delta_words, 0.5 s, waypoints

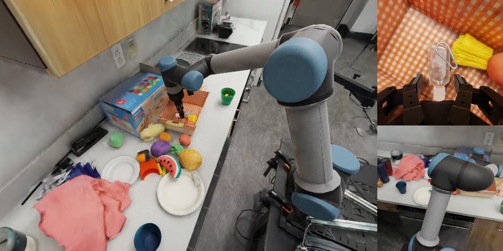R -39 646 674, 17 99 4, 22 0 -98, 50. Camera 685, 0 74 67, 100 0 0

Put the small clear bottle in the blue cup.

R right 1 down 2 near 1 tipaway 0 close 50
